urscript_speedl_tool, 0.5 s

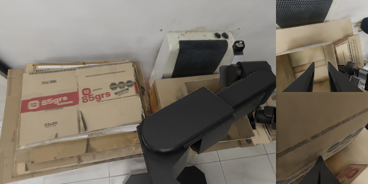R 496 627 188, -68 66 32, 42 -1 91, 0. L 387 463 269, 34 86 38, 94 -32 -10, 25. Camera 733, 10 92 39, 99 -11 0

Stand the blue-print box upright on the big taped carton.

speedl(in_tool([-0.030, 0.016, -0.005, 0.00, 0.00, 0.00]), a=5) # right
rq_move(255) # right
speedl(in_tool([-0.037, -0.046, -0.024, -0.18, 0.14, 0.66]), a=5) # left
rq_move(191) # left
